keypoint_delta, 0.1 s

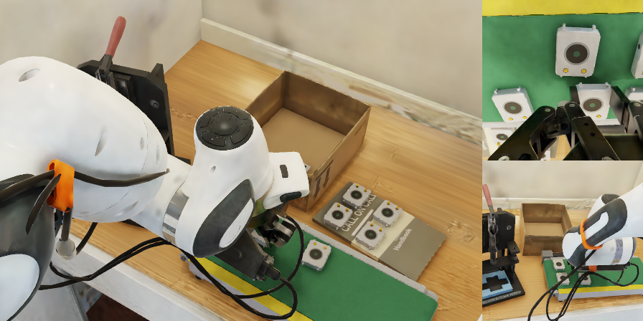R 33 819 577, 15 96 23, -82 -1 57, 37. Camera 899, 0 74 67, 100 0 0

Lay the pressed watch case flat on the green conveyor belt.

R509511508490497518518498497
